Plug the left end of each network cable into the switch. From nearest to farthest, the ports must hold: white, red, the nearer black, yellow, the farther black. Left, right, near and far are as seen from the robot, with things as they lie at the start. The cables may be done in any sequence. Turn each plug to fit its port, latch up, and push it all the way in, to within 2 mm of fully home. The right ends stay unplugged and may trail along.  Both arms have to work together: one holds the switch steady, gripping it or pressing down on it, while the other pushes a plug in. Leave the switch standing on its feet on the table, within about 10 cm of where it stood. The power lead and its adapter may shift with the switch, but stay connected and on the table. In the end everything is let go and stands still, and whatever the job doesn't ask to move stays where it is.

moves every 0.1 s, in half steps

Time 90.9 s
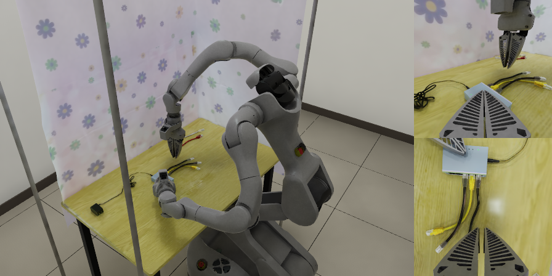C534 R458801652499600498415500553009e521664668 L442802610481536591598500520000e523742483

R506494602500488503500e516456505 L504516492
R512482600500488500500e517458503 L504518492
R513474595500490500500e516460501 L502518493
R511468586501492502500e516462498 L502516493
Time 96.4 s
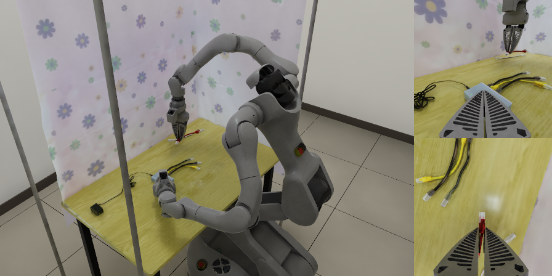C534 R462793679500600498409501542009e530658679 L442802610481536591598500520000e523742483

R477432482 L504516492
R488474497 L504516492
R497492502 L502518493
R497494500 L502518493
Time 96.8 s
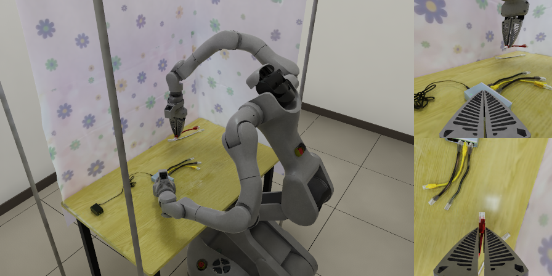C534 R460787677499600499409500542009e530655677 L442802610481536591598500520000e523742483

R497494500 L504516492
R498496501 L504516492
L502518493
L502518493
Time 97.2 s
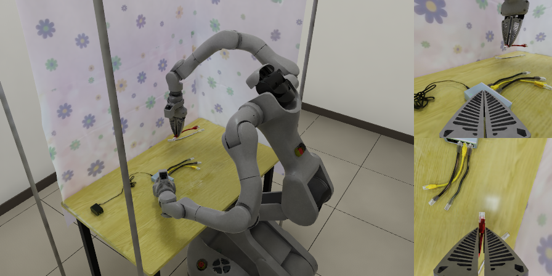C534 R460787677499600499410500543009e530654677 L442802610481536591598500520000e523742483

L504516492
L504516492
L502518493
L504518492
L504516492
R497502492498502501492e498504501 L502516493
R487510472497506502492e496512501 L502518493
R477520445495510506492e490522500 L504518492
R476532423495514506492e486532501 L504516492
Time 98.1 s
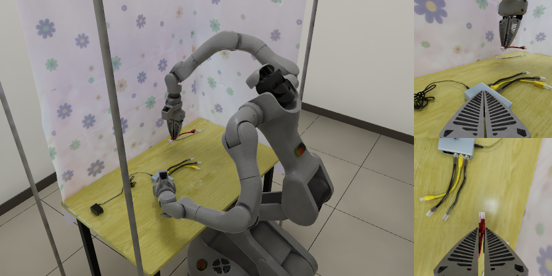C534 R455788669495600497412497547009e529657677 L442802610481536591598500520000e523742483

R482534409494518505492e483540500 L502516493
R492532402494520505492e483544500 L502518493
R503528400496520501492e483546500 L504518492
R519520404496518498492e483548497 L504516492
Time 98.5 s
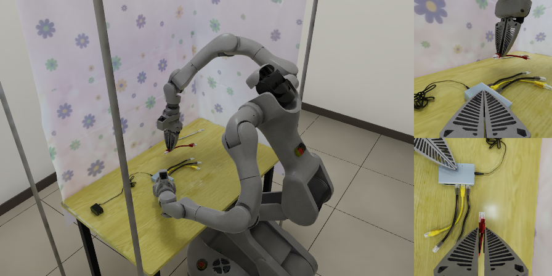C534 R452792648491599494419496559009e525664676 L442802610481536591598500520000e523742483

R532510412499516496492e486546498 L504516492
R540500423501512494492e486544498 L502518493
R546494438501510492492e489540498 L502518493
R547490453503506490492e490536497 L504516492
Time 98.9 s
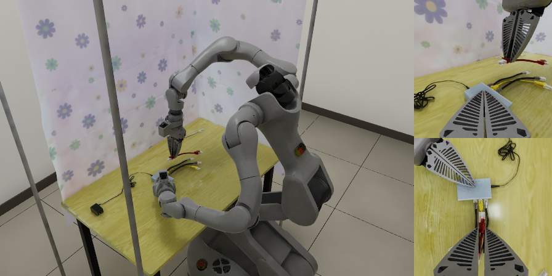C534 R458789633493600495425499566009e523672675 L442802610481536591598500520000e523742483

R542488466502502493492e493530498 L504516492
R535490479502502496492e497522502 L502518493
R522494489e498514501 L502518493
R510500497e499508498 L504516492
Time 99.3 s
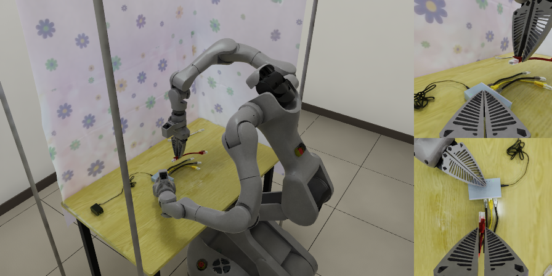C534 R464787629496600496425499567009e522675675 L442802610481536591598500520000e523742483

R504504499 L504516492
L502518493
L502518493
L504516492
L504516492
L504518492
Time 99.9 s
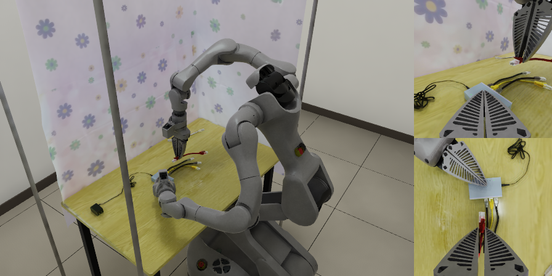C534 R464787628496600496425500567009e522676675 L442802610481536591598500520000e523742483

L502518493
L502516493
L504516492
L504518492
L504518492
L502516493
L502516493
R499532498500498497492 L504518492
R498564497502498496492 L504518492
R498576491e485524476 L504516492
R495570486e487518480 L504516492
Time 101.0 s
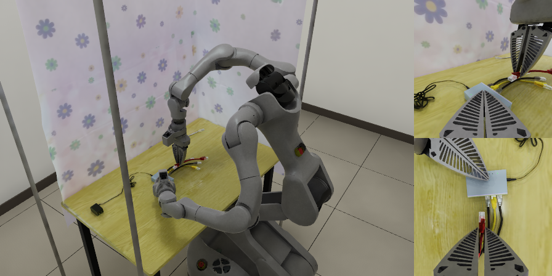C534 R464799628498600497425500566009e520681673 L442802610481536591598500520000e523742483

R488548484 L502518493
R493538488 L502518493
R491526492 L504516492
R490516493 L504516492
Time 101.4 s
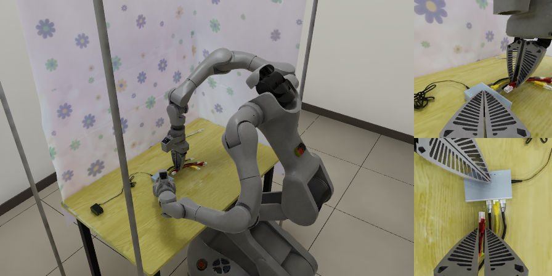C534 R463805626498600497425500566009e518684670 L442802610481536591598500520000e523742483

R489508488e493494483 L502518493
R490504487e493490483 L502518493
R488496491 L504516492
R493498498 L504516492
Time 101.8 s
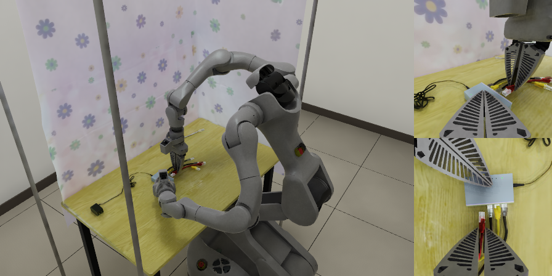C534 R462806624498600497425500566009e517684668 L442802610481536591598500520000e523742483

L502518493
L504518492
L504516492
L502516493
L504518492
L504518492
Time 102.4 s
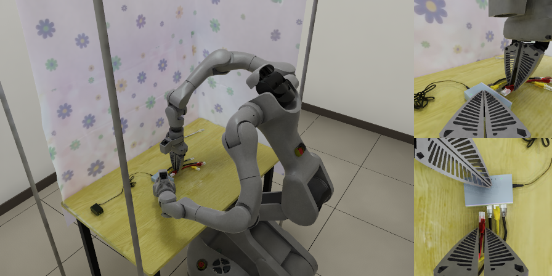C534 R461806624498600497425500566009e517684667 L442802610481536591598500520000e523742483

L502516493
L502516493
L504518492
L504518492
L502516493
R498504497 L502516493
R496506495 L504518492
R496506491 L504518492
R496508488 L502516493
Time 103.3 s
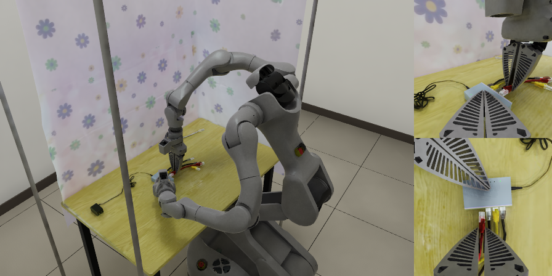C534 R460806623497600497425500566009e517684666 L442802610481536591598500520000e523742483

R497506490 L502516493
R497506492 L504518492
R498504494 L504518492
R499504496 L504516492
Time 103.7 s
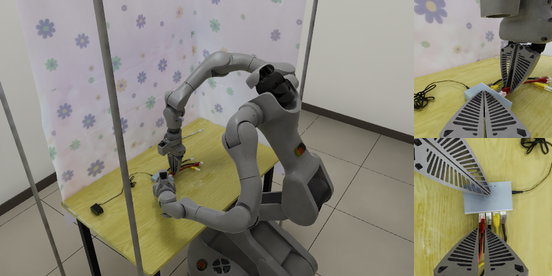C534 R459806622497600497425500566009e516685665 L442802610481536591598500520000e523742483

R503504498 L504516492
R504504499 L502518493
R503504500 L502518493
R503504500 L504516492
R503504500 L504516492
R502502499 L504518492
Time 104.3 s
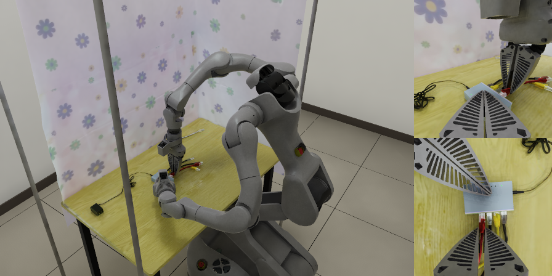C534 R459807622498600497425500566009e516685664 L442802610481536591598500520000e523742483

L502518493
L504516492
L504516492
L502518493
L502518493
L504516492
L504516492
L502518493
L502518493
R499500498 L504516492
R499500498 L504516492
R499500498 L502518493
R498500497 L504518492
R498500497 L504516492
R496498495 L504516492
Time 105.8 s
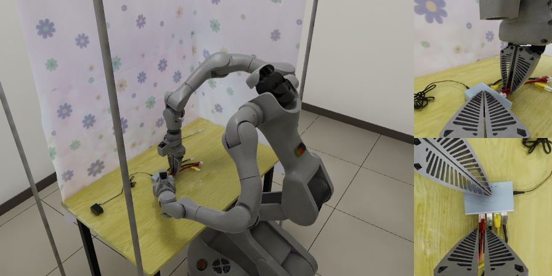C534 R459807621498600497425500566009e515685663 L442802610481536591598500520000e523742483

R495498494500498500492 L504518492
R494500492500496500492 L502518493
R494500492 L502516493
R497500492 L504516492
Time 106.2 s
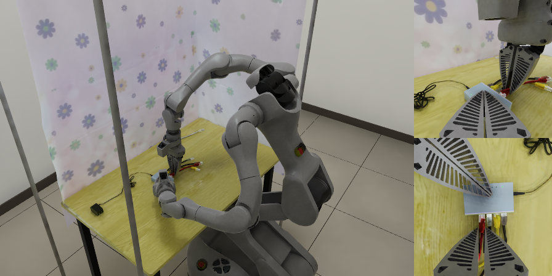C534 R458807621498600498424500565009e515686662 L442802610481536591598500520000e523742483

R497498492 L504518492
R497498492 L502518493
R495500494 L504516492
R495500494 L504516492
R497498492 L502518493
R497498492 L502518493
R496500495 L504516492
R496500495 L504516492
R496500495 L504518492
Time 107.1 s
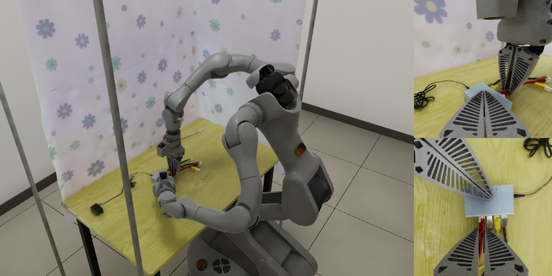C534 R458807621498600497424500565009e515686662 L442802610481536591598500520000e523742483

L504518492
L504516492
R499500498 L504516492
R498500497500496500492 L504518492
R495500496 L504518492
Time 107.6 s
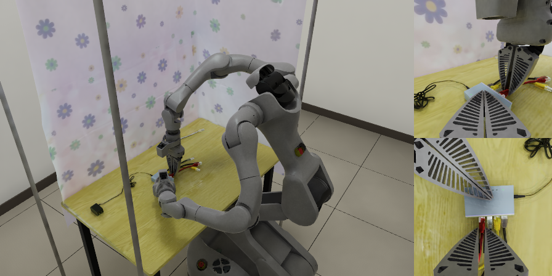C534 R458807620498600498423500564009e515686662 L442802610481536591598500520000e523742483

R495500494 L504516492
R494500492 L504516492
R493500490 L504518492
R492500489 L504518492
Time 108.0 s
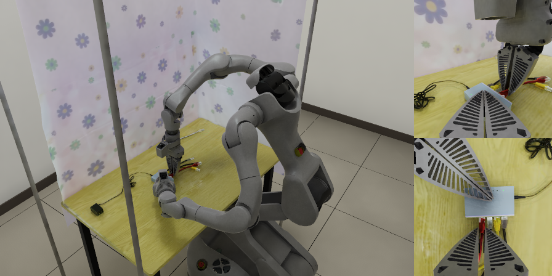C534 R457807620499600498423500564009e514686661 L442802609481536591598500520000e523742483

R492500489 L504518492
R493500490 L504518492
R493500490 L505518494
R494500492 L505518494
R494500492 L505516494
R494500492 L505516494
R494500492 L505518494
R494500492 L505518494
R494500492 L505516494
R494500492 L505516494
R494500492 L505518494
R494500492 L505518494
R494500492 L505516494
R494500492 L505516494
R498500497498502501514 L505518494
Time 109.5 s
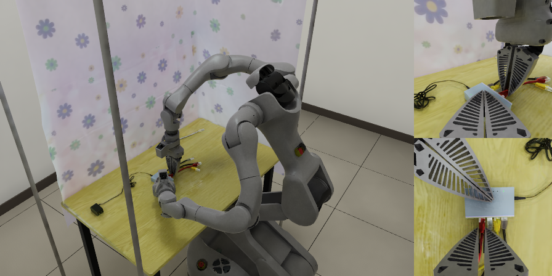C534 R457807620499600498423500564009e514686660 L442802609481536591598501520000e523742483

R502500499498504501500 L505518494
R505502504 L505516494
R503504515501496502493 L505516494
R505506521503494500492 L505518494
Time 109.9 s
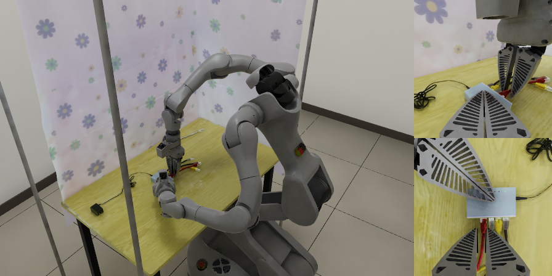C534 R458807619498600497422500563014e515686662 L442802609481536591598501520000e523742483

R510506520503494498495 L505518494
R508502514 L505516494
R503500510 L505516494
R502500509 L505518494
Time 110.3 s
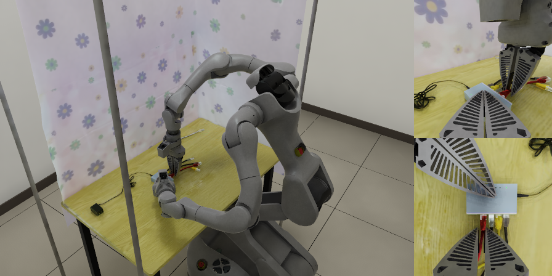C534 R459808621499600497421501562011e515685662 L442802609481536591598501520000e523742483

R500502507 L505518494
R500502507 L505516494
R502502509 L505516494
R502500506 L505518494
R501500504 L505518494
R501500504 L505516494
L505516494
L505518494
L505518494
L505516494
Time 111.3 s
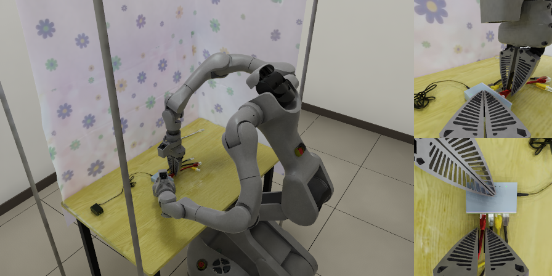C534 R459808621499600498421501561011e515685662 L442802609481536591598501520000e523742483

R500500503501500502489 L505516494
R501500502501500502489 L505518494
R502500496 L505518494
R502498496 L505516494
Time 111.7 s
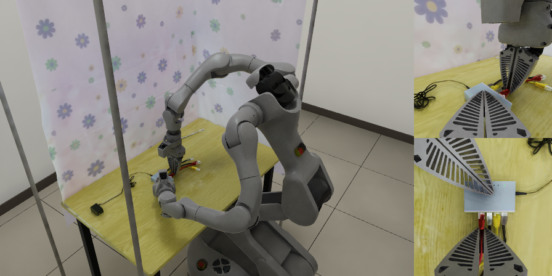C534 R458808622498600499421499561005e515685663 L442802609481536591598501520000e523742483

R502498496 L505516494
R501500494 L505518494
R497500492 L505518494
R496500491 L505516494
R494500489 L505516494
R494500489 L505518494
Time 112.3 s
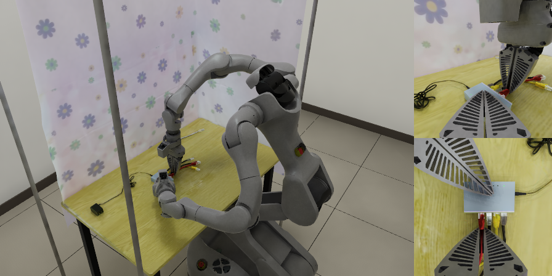C534 R458808622498600499421499562005e515685662 L442802609481536591598501520000e523742483

R493500488 L505518494
R493502488 L505516494
R493502488 L505516494
R493502488 L505518494
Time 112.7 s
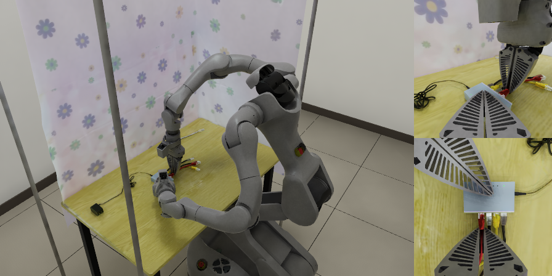C534 R458808622499600500421499562005e514685661 L442802609481536591598501520000e523742483

R493502488 L505518494
R493502488 L505516494
R494502489 L505516494
R494502489 L505518494
R493502488 L505518494
R493502488 L505516494
R494502489 L505516494
R494502489 L505518494
R493502488 L505518494
R493502488 L505516494
R500504493 L505516494
R503504498 L505518494
R499504496 L505518494
R495502494 L505516494
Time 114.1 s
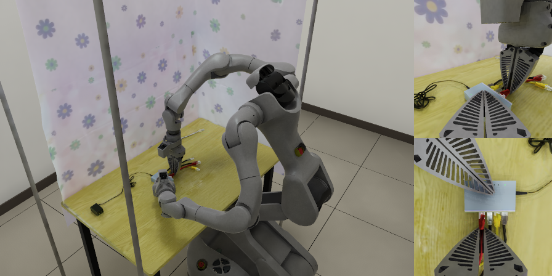C534 R459808622498600499421499562005e515685662 L442802609481536591598501520000e523742483

R492502489 L505516494
R491502484 L505518494
R493502488 L505518494
R494500485 L505516494
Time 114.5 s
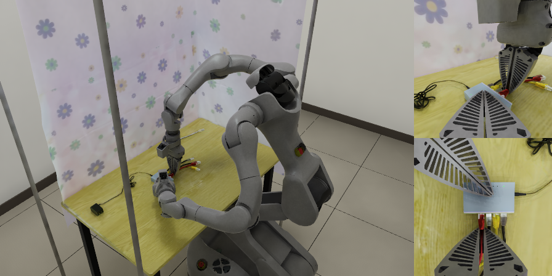C534 R458808622499600500421499562005e514686661 L442802609481536591598501520000e523742483

R494498485 L505516494
R493498488 L505518494
R493498488e500512500 L505518494
R495500486e500514500 L505516494
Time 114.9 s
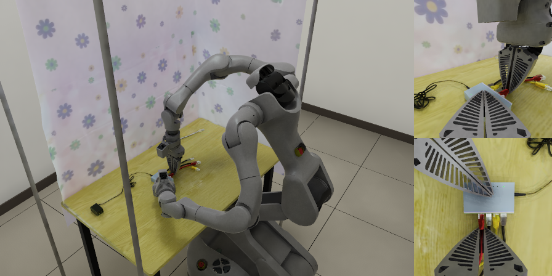C534 R458808622499600500421499562005e514686661 L442802609481536591598501520000e523742483

R495502486 L505518494
R493502488 L505518494
R493502488 L505518494
R493500488 L505518494
R493500488 L505516494
R493500488 L505516494
R493500488 L505518494
R493500488 L505518494
R493500488 L505516494
R493500488 L505516494
R493500488 L505518494
R493500488 L505518494
R493500488 L505516494
R498500494 L505516494
R502498499 L505518494
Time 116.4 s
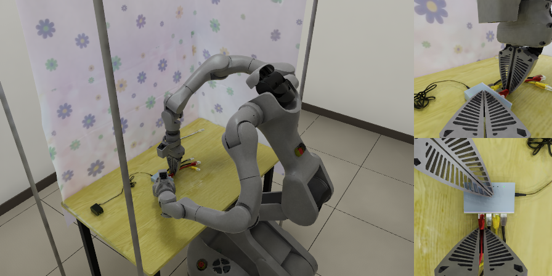C534 R458808622498600499421499562005e515687661 L442802609481536591598501520000e523742483

R499498496 L505518494
R498498494 L505516494
R496498491 L505516494
R494500489 L505518494
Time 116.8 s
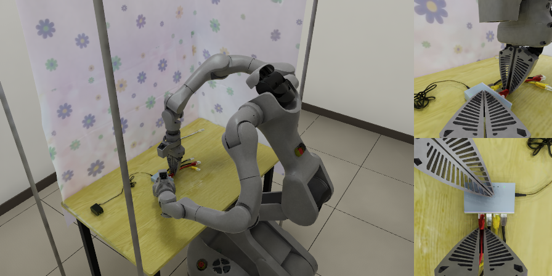C534 R458808622498600499421499562005e515687662 L442802609481536591598501520000e523742483

R494502489 L505518494
R493502488 L505516494
R493504488 L505516494
R493506488 L505518494
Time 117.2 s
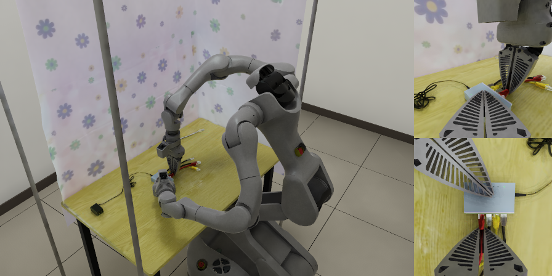C534 R458808622499600500421499562005e514687661 L442802609481536591598501520000e523742483

R492502489 L505518494
R493500488 L505516494
R493500488 L505516494
R494500489 L505518494
R493500490 L505518494
R493500488 L505516494
R493500488 L505516494
R493500490 L505518494
R493500490 L505518494
R493500490 L505516494
R493500490 L505516494
R493500490 L505518494
R494500489 L505518494
R493500490 L505516494
R493500490 L505516494
R498502494498502501496 L505518494
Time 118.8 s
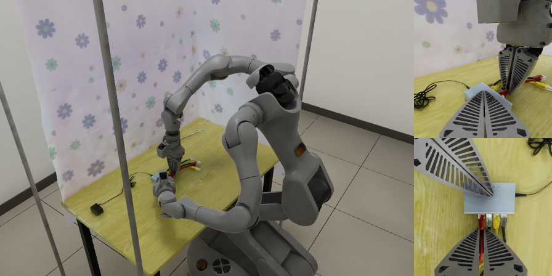C534 R458808622499600500422499562005e514687661 L442802609481536591598501520000e523742483

R503504498 L505518494
R502504496 L505516494
R498504494 L505516494
R497502492 L505518494
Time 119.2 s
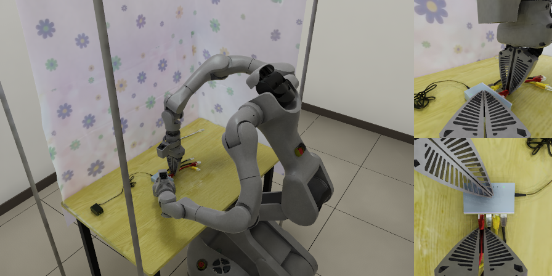C534 R458808621498600499422499563005e515687661 L442802609481536591598501520000e523742483

R497502490 L505518494
R496500488 L505516494
R496500488 L505516494
R497498490 L505518494
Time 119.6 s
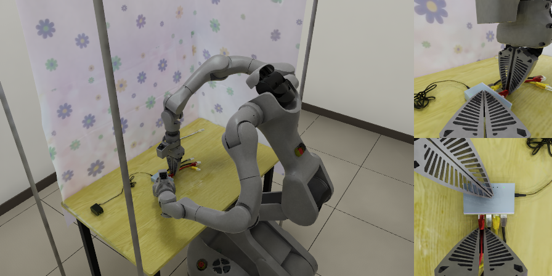C534 R458808621499600500422499563005e514687661 L442802609481536591598501520000e523742483

R497498490 L505518494
R496498491 L505516494
R496500491 L505516494
R497500490 L505518494
R496500491 L505518494
R496500491 L505516494
R496500491 L505516494
R496500491 L505518494
R496500491 L505518494
R496500491 L505516494
R496500491 L505516494
R496500491 L505518494
R496500491 L505518494
R496500491 L505516494
R496500491 L505516494
R496500491 L505518494
R498498494 L505518494
R503498498 L505516494
R500498497 L505516494
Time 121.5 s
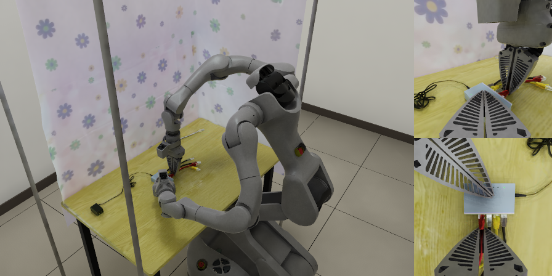C534 R458808621498600499422499562005e515687661 L442802609481536591598501520000e523742483

R498496494 L505518494
R497498492 L505518494
R497498492 L505516494
R496500491 L505516494
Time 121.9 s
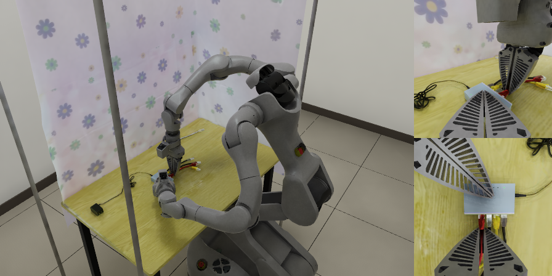C534 R458808621499600500422499563005e514687661 L442802609481536591598501520000e523742483

R496502491 L505518494
R496504491 L505518494
R496504491 L505518494
R496502491 L505518494
R496500491 L505516494
R494500492 L505516494
R494500492 L505518494
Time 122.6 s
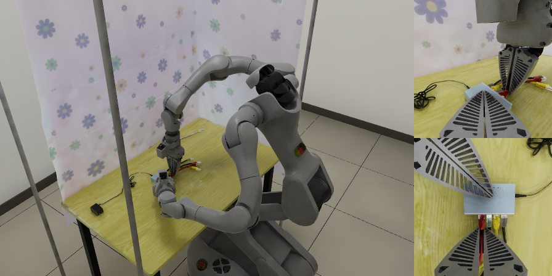C534 R458808621499600500422499563005e514687660 L442802609481536591598501520000e523742483

R496500491 L505518494
R496500491 L505516494
R494500492 L505516494
R494500492 L505518494
R495500494 L505518494
R495500494 L505516494
R494500492 L505516494
R494500492 L505518494
R497500492 L505518494
R495500494 L505516494
R494500492 L505516494
R498502494 L505518494
R499504496 L505518494
R500504497 L505516494
R500504497 L505516494
